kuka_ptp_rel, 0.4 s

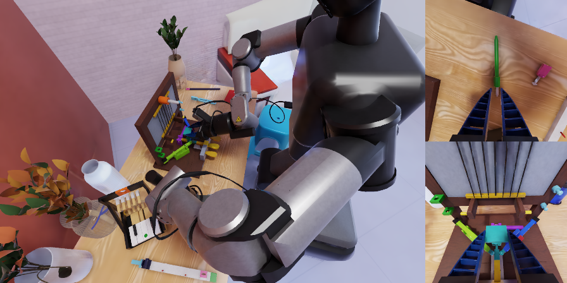R joints -71 -22 100 -100 -1 91 28, 446 -12 135, 87 -2 -50, -2 -100 0, 41. L joints -69 68 -94 -83 103 58 -134, 320 308 62, -21 -8 -97, -33 94 -1, 17. Camera 220 458 796, 13 -55 -83, -97 -22 -1

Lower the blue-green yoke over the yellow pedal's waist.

R: PTP_REL {A1 2.56, A2 0.40, A3 -1.16, A4 1.60, A5 2.24, A6 -0.80, A7 -1.39}
R: GRIP(0.0)
L: GRIP(17.4)
